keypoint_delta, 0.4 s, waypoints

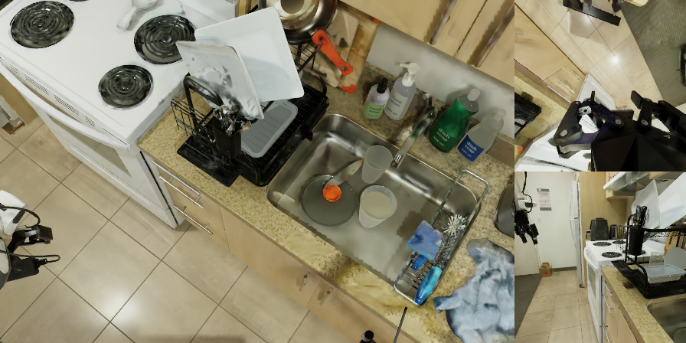R -555 1037 316, -3 98 17, -97 1 -25, 81. Camera 1273, -1 90 44, 100 1 0

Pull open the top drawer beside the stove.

R523596543546442555602511541
